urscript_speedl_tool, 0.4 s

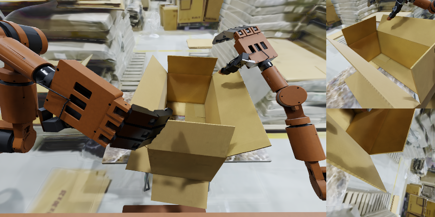R 303 338 653, -20 93 33, -47 20 -86, 114, tips -129 -30 147, -227 -163 111, -203 -195 108, -175 -220 96. L -141 309 299, -1 52 86, 98 -17 11, 121, tips -132 38 143, -216 178 107, -191 208 105, -161 233 93. Base. Head 0 45. Camera 737, 0 71 71, 100 1 0

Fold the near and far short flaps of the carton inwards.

speedl(in_tool([-0.094, 0.005, 0.124, -0.92, -0.04, -0.11]), a=5) # right
rq_move(0) # right
set_thumb([0.000, 0.000, 0.000]) # right
set_index([0.000, 0.000, 0.000]) # right
set_middle([0.000, 0.000, 0.000]) # right
set_ring([0.000, 0.000, 0.000]) # right
speedl(in_tool([-0.100, 0.125, -0.046, 0.12, 0.20, 0.28]), a=5) # left
rq_move(0) # left
set_thumb([0.000, 0.000, 0.000]) # left
set_index([0.000, 0.000, 0.000]) # left
set_middle([0.000, 0.000, 0.000]) # left
set_ring([0.000, 0.000, 0.000]) # left
set_base([0.000, -0.001, -0.001])
set_head([0.00, 0.00])
